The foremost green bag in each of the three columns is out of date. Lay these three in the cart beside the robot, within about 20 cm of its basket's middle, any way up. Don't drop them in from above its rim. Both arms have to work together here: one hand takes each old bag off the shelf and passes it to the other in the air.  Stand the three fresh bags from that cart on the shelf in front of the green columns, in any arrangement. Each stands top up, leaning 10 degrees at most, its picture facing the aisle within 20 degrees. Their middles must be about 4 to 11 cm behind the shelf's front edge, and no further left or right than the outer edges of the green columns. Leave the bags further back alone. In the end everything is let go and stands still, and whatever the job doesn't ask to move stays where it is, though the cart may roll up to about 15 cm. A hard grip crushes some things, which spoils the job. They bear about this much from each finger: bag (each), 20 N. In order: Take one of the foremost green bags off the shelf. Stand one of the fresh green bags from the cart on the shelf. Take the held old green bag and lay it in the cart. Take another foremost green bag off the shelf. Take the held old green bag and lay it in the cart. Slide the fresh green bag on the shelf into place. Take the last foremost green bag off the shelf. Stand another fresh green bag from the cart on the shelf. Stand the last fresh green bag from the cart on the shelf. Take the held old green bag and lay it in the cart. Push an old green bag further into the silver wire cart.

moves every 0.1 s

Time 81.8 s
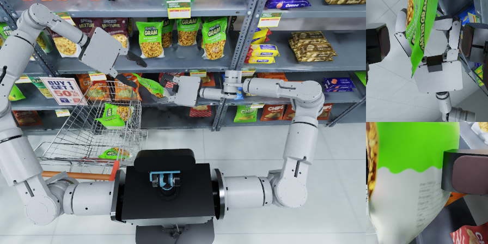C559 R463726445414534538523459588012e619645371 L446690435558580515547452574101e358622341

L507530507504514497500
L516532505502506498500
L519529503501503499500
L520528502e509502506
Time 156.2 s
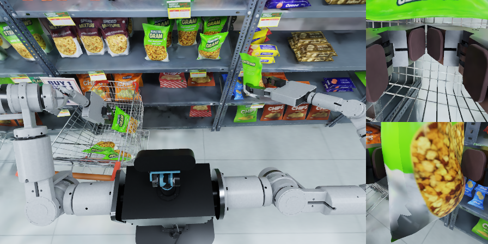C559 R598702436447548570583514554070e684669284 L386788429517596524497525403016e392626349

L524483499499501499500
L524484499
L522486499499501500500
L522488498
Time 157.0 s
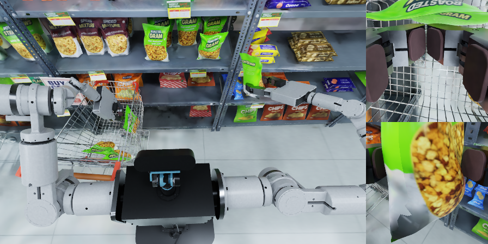C559 R598702436447548570583514554070e684669284 L405778429519596522496523403016e404621343

L516496498
L514497499
L500483497501503500500
L487469494501505501500e486483482
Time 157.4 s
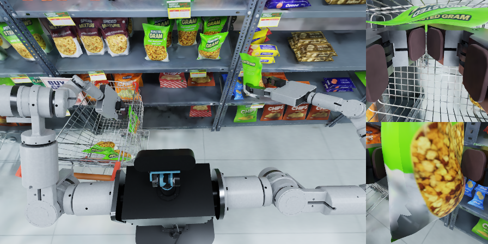C559 R598702436447548570583514554070e684669284 L409773427519596522492524403016e406619339

L484466495503510502540
L487468495505516502540
L493482497506524504540
L499496500507531506540
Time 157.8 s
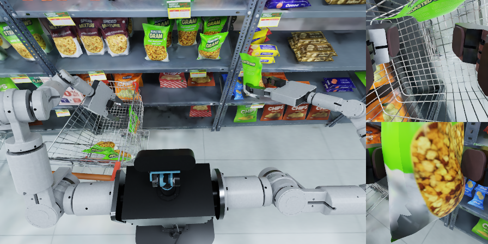C559 R598702436447548570583514554070e684669284 L403762425520595523461530413085e398613332

L502500499508533506519
L502500499508533505500
L502500499507533505500
L501500499507533506500
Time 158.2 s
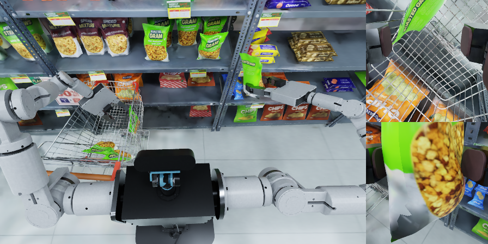C559 R598702436447548570583514554070e684669284 L404763423522595522420531449097e388611332

L501500500508532505500
L501501499508533505500
L502500499508533506500
L502500500507532506500
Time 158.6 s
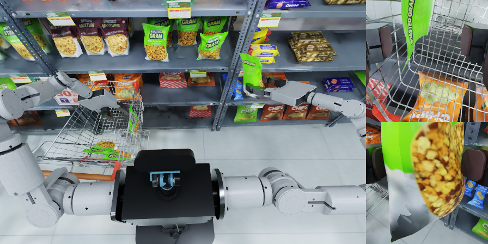C559 R598702436447548570583514554070e684669284 L404763423524595522403525500096e379612331

L501500500504518503500
L500500500501503500500e490501500
Le494501500
hold
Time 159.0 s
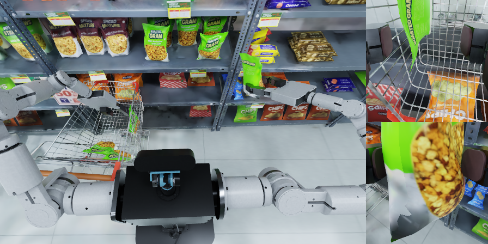C559 R598702436447548570583514554070e684669284 L404763424525594521403523509096e375612332

hold
hold
L504512502499497498500
L507523503498494496500
L508527501498493496500
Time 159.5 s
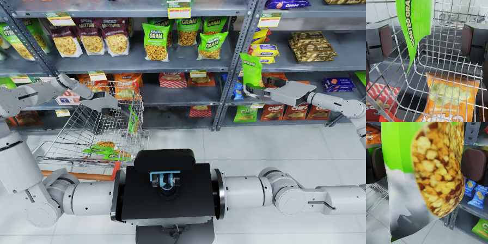C559 R598702436447548570583514554070e684669284 L406769425527594522404527503096e373615336

L508527501498493496500
L509527501498493496500
L508528501498493496500
L500521499498494496493
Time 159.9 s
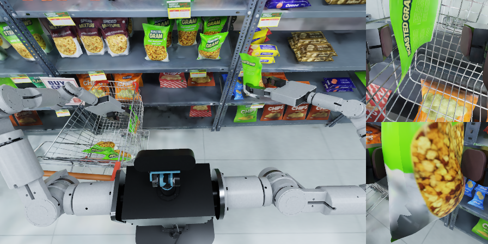C559 R598702436447548570583514554070e684669284 L408780426530593523406532493093e369621341

L492515498498495497493
L489511499499495497487
L488508500499496497493
L492511500499497498489
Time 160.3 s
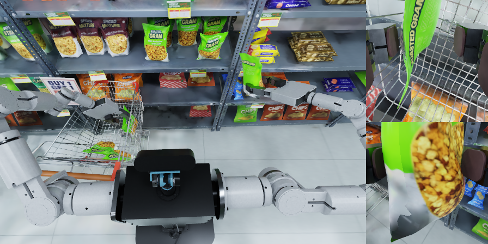C559 R598702436447548570583514554070e684669284 L404785426532592524408536486072e362624343

L496514502500497499487
L502515502
L505516502
L506516503
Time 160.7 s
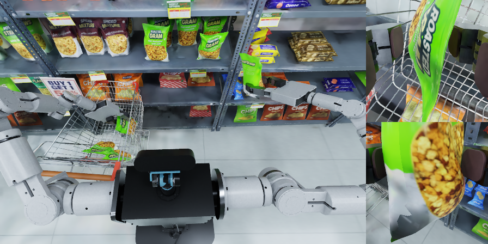C559 R598702436447548570583514554069e684669284 L405792426533591524408537484067e360628346

L506516503
L504509501
L501503500
hold
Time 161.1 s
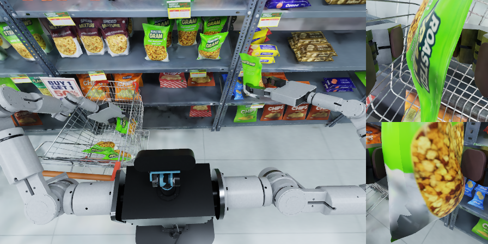C559 R598702436447548570583514554069e684669284 L407796426533592523408537484067e359631349

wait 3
L503506501
L505513503
L506515503
L506515503
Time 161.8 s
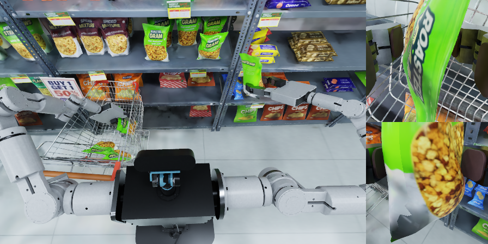C559 R598702436447548570583514554069e684669284 L408800428533591524408537484067e359635352

L505515503
L505515502
L506516502
L506516503
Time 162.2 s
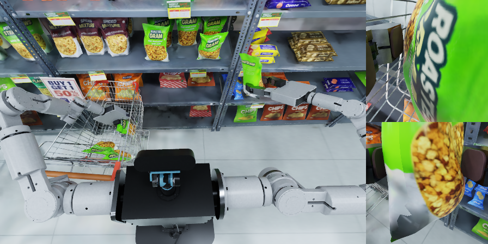C559 R598702436447548570583514554069e684669284 L411807430533591524408537484067e359639356

L503509501
L501502499
hold
hold
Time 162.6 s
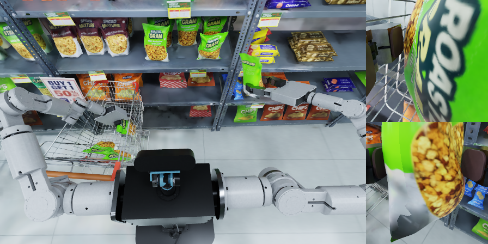C559 R598702436447548570583514554069e684669284 L411808430533591524408537484067e359641357

L500500500500500500494
L500500500500500500494
L500500500500500500488
L500500500500500500488
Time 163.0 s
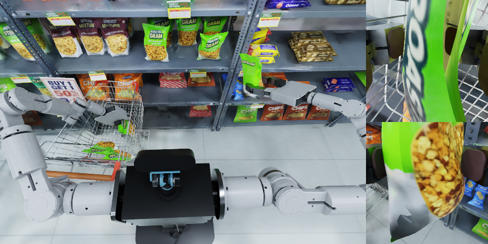C559 R598702436447548570583514554069e684669284 L411808430533591524408537484048e359641357

L500500500500500500488
L500500500500500500488
L500500500500500500488
L500500500500500500488
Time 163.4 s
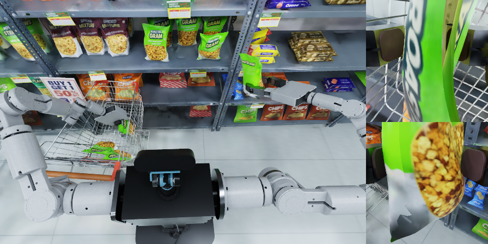C559 R598702436447548570583514554069e684669284 L411808430533591524408537484025e359641357

L500500500500500500489
L500500500500500500494
hold
hold
